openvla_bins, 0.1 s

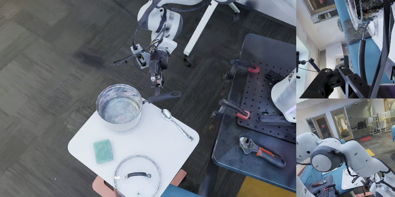R 28 -34 1021, -11 88 -47, 28 48 83, 57. Camera 974, 0 -50 -87

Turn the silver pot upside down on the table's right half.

128 132 126 128 129 128 161
